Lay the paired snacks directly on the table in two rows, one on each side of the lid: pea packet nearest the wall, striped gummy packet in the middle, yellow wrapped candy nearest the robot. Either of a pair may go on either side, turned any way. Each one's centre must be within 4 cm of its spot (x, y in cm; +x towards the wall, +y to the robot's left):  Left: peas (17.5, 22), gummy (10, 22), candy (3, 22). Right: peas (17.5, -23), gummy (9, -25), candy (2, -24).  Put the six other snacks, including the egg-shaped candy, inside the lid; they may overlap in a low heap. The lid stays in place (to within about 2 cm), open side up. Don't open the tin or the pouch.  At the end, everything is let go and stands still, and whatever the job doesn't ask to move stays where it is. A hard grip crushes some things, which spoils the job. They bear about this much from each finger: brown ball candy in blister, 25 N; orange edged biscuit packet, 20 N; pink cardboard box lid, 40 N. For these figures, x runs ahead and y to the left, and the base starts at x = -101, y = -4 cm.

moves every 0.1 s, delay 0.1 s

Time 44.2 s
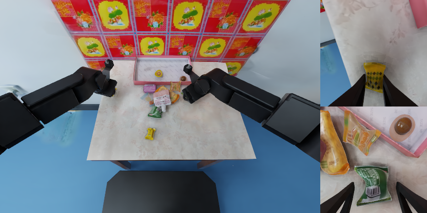C561 R538636341479594529581500559068e606573277 L449636344507594533596502473026e398568271

R498508500 L522509500
R498504501 L524506500500503498490
R498504501 L524505500500503498490
R497504501 L524505500500503498490
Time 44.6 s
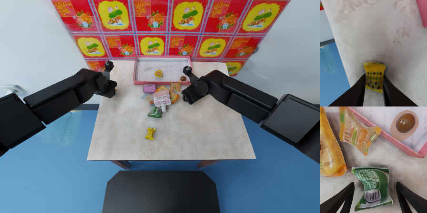C561 R538637341480594528581500559068e605573277 L450637344508594533596502473026e399569272

R497503500 L519504500
R498502500 L507503500
R500502500 L500502500
hold
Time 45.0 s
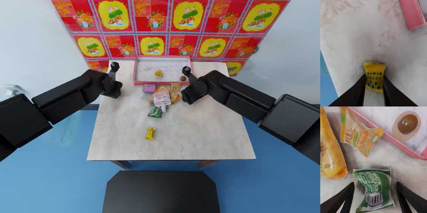C561 R538637341480594528581500559068e604574277 L454638344509594533596501471026e401570273

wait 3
R500501500500500500460 L501501500500500500514
R500501500500500500460 L501501500500500500513
R500501500500500500460 L501501500500500500510
R500501500500500500460
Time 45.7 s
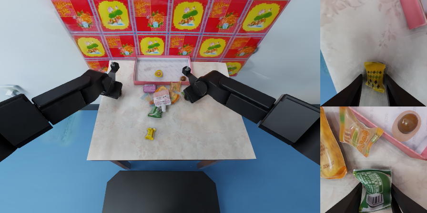C561 R537638341480594528581500559042e604574277 L454638344509594533596501471037e401570272

R500501500500500500460
R500501500500500500460
R501490499 L500490499
R502480498 L500479498
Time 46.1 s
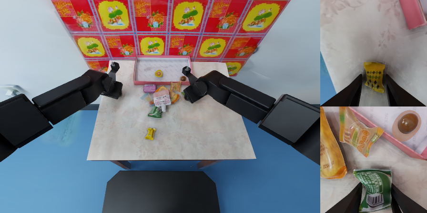C561 R538637341480594528581500559042e605573277 L454638344509594532596501471037e401570273

R502461499501502501490 L502457497501497499500
R505449501502505501490 L499442497502492500500
R517448523503508502490 L519443499505489500516
R525453541503509502490 L536455497505487501516
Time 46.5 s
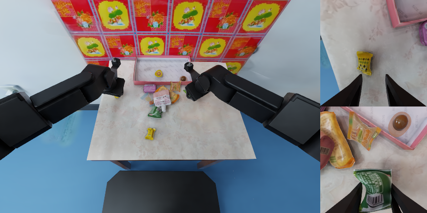C561 R538625339481594527584501555042e607571278 L458623341504595532599502484043e405571275

R540470557503511501490 L563477488502490498523
R547485562502512500490 L588488486501494496515
R552498561500514499490 L584492486501493497524
R548499561499513500490 L572494491502490499518
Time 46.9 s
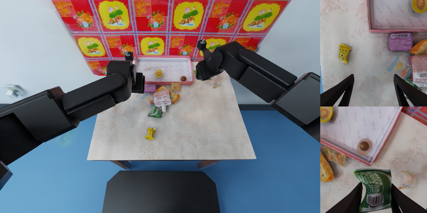C561 R554619360486594531590499544041e607563284 L484618335499594533600500501072e421573285

R537498553500511500490 L558498493501491500520e558491533
R531497546500510500490 L549502495500493501512e552487528
R523498532500507501490 L530498501501495502510
R518497523500507501490e489494510 L519499503501496501505
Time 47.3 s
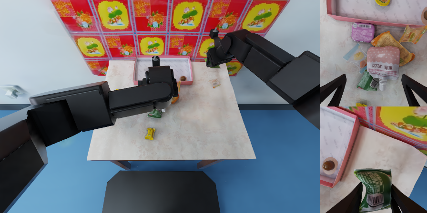C561 R565620376490594532594499534041e603559290 L505618331496594533599500512092e441572294

R510496513500504501490 L506499503
R503494508 L499498505e502493506
R500492506 L498496506
R500491506 L498495505
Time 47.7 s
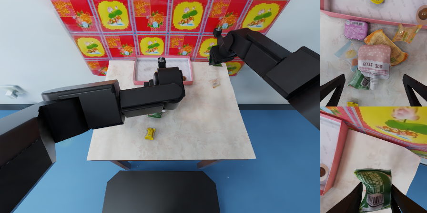C561 R567621378490594532595500531041e601558292 L507619330495595532599500514094e446572296

R500491506 L498496504
R500491506 L498496504
R500492505 L498498503
R500497502 L498499502
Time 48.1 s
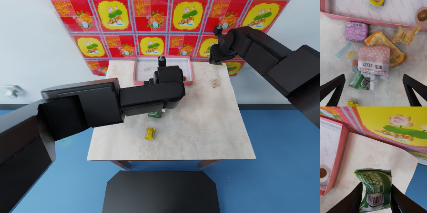C561 R567619379490594533595500531041e601557292 L507618331495594533599500514094e446571297

L497501501
L498501501
L498501501
L498501501
L498501501
L498501500
L498502500
L498502500
L498502500
hold
R500510502 L499506500500501496500
R499518503 L498511501501503492500
R499531504 L495523497499503489500
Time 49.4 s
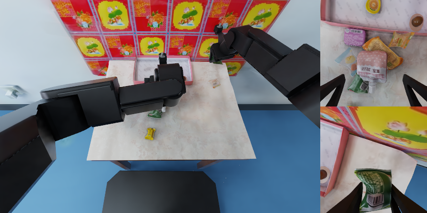C561 R568620380489593534595500531040e599558293 L509617334501593538599495510094e444574293

R498539504 L488534496498502490500
R501539501498501498490 L484534501498498495500
R503534500498501498490 L485532502498497500500
R504526500 L489528503498498502500
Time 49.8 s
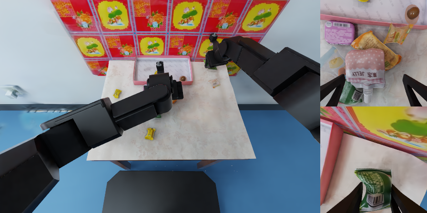C561 R566634382487593534595501532040e592559296 L508628334511592537599486506094e441585283

R504521500498501498490 L492523502498498501500
R503510501 L496516497498498500500
R502503501 L497510496
L499506497
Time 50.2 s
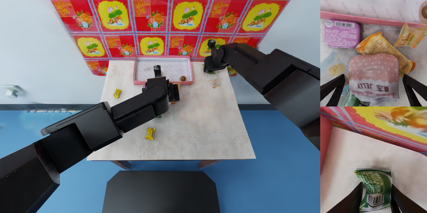C561 R566637382488594533595501530040e588559297 L506632334510593537599487507094e441587281

L499506497
L500506497
L500506497
L500505497
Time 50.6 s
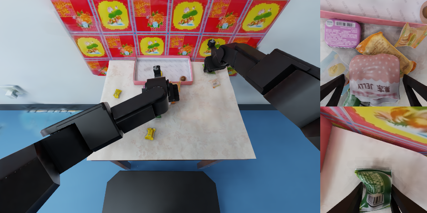C561 R567637382489594533595501531040e588559297 L506632334510593536599487508094e441587280

L501503498
L501503498
L501502499
L501502499
L501502499
L501502499
L501502499
L501502499
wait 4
R500501500500500500514 L501501499499500500460
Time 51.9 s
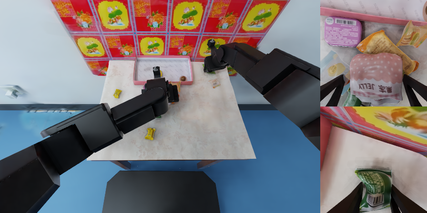C561 R567637382489594533595500531040e588559297 L506633334510593536599487508094e441588280

R500501500500500500513 L501501500499500500460
R500501500500500500512 L502499501500501500460
L503496502501501499460
L503496502501501499460
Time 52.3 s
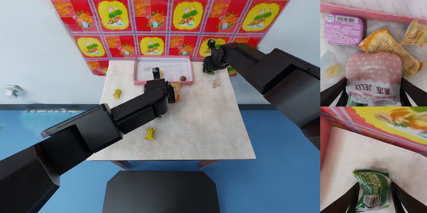C561 R567637382489594533595500531051e588559297 L505634334509593535599487509071e441588280

L503496501501501499460
L502497502
R501489499 L501488500
R501477497 L501479498
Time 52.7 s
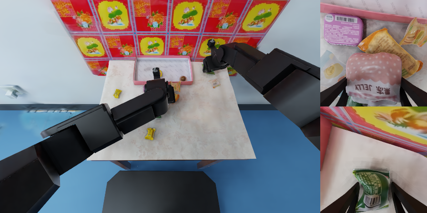C561 R567637382490594532595500530051e590559296 L505634332509594533599487509071e441586281

R496457493503502501500 L498464504503504501490
R497446487504505502500 L492453513506508503490
R472460467505503504500 L478461537507512505490
R452478450505503504500 L460478557507512507490
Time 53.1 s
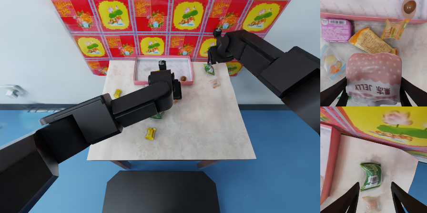C561 R568618378495593537598497520051e599561290 L513618334516593534599485492071e440580288

R439495436504502503500 L446496569505507508490
R436498433504502503500e496541472 L443503573504505508490
R439495437504501503500e489535478 L444505572504505508490
R437496438503502505500 L444506571504506508490
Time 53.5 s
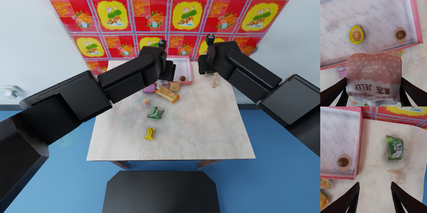C560 R546618357500591541599496510051e597574283 L502618357519591536596491472071e432571295

R439497438503502504500 L445507561503503508490
R440500436502502504500 L446508554502500508490
R442504434501502503500 L458507537501500505490
R444505435501502503500e464511508 L467504527501499504490
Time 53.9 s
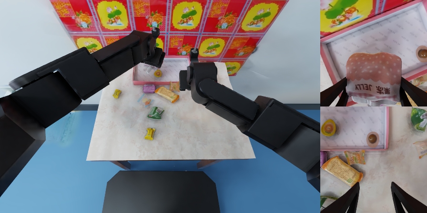C560 R526617335503588547600497500051e587581282 L489620376516591537593498464071e432563300

R445506435501503503500e455477541 L480503514
R447522439502501502500 L486516508
R467511472505496499500 L491515505
R488518474494501499500 L493510500498498502490
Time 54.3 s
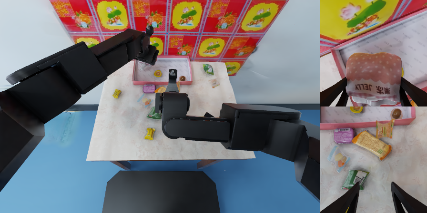C560 R505621315499586551600502498051e573581287 L484624380515591539593500464071e433561301

R507505494497502497500 L499500499
R507493503500503499500 L502494498
R504489500 L501489499
R504489500 L500489499
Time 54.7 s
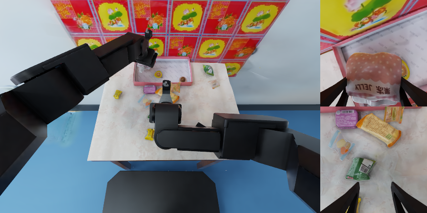C561 R508623313502588548600500496051e572583284 L488624380514591538593500464071e436560301

R504490499 L500489499e502495496
R504488499 L500490499e502495496
R504493497 L502491498
R486513476500503500500 L501509499
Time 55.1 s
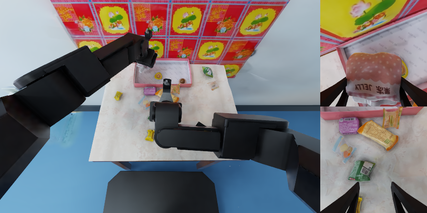C560 R506619312502587549600500495051e568582280 L485621378514592537593501463071e435558299

R486514477500504499500 L500509501
R488515471493502500500 L497506496498498501490
R501492495 L497493497
R506484505 L498485501
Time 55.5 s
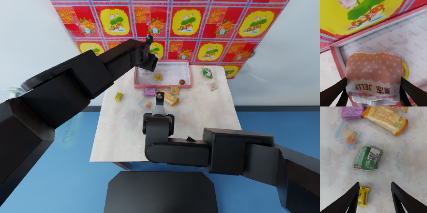C560 R501625305503587549600500493051e564587274 L486626378515592537593500463071e436559298

R506485503 L497485501
R506486502 L498485501
R489506480500504500500 L498503501
R487493479500504500500 L498491502
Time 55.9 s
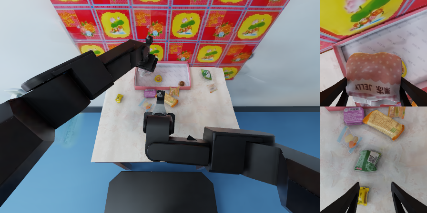C560 R503624310505583555600500491051e562592269 L487628381515591539593500463071e438561300

R475502460494503501500e461551385 L497491500
R478504455494509505500e458530407 L500490502
R483503471497506503500 L495495502
R486499484499503502500 L493497502
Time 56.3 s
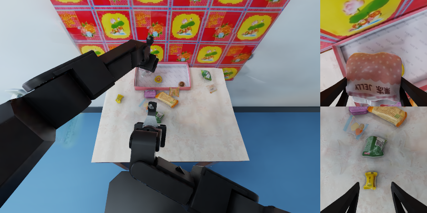C560 R494626296507586551599500488051e553605243 L487628380514592537593500464071e438561300

R495501493e488499479 L493497502
R497503494e492499481 L492497502
R498504491497501501500 L493498502
R498500495 L493498502
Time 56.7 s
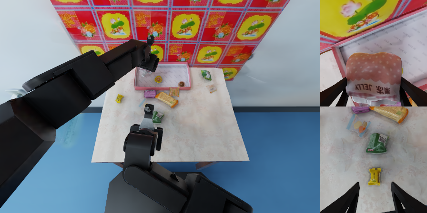C560 R493626296507586551599500486051e549605238 L488627379515592537593500463071e438561300

R498500496 L492499502
R498499497 L492499502
R498500496 L492499502
R498500497 L493499502
